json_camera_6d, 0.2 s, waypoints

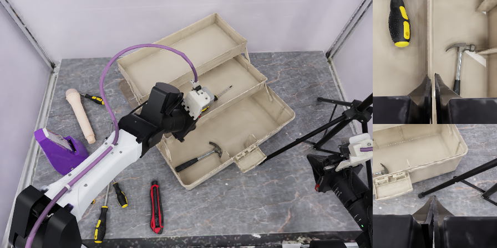R 303 79 624, -25 -67 69, 96 -25 11, 0. L 20 4 762, 65 -10 75, 56 73 -38, 3. Camera 842, -1 -45 -89
{"right": {"position": [0.303, 0.079, 0.624], "rotation": [-0.099, -0.696, -0.711, 0.963, -0.246, 0.107], "gripper": 0.000}, "left": {"position": [0.020, 0.004, 0.762], "rotation": [0.515, -0.671, -0.533, 0.560, 0.734, -0.383], "gripper": 0.003}}

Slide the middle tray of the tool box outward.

{"right": {"position": [0.302, 0.079, 0.624], "rotation": [-0.100, -0.696, -0.711, 0.963, -0.247, 0.107], "gripper": 0.000}, "left": {"position": [0.005, 0.016, 0.757], "rotation": [0.530, -0.678, -0.509, 0.564, 0.730, -0.386], "gripper": 0.000}}
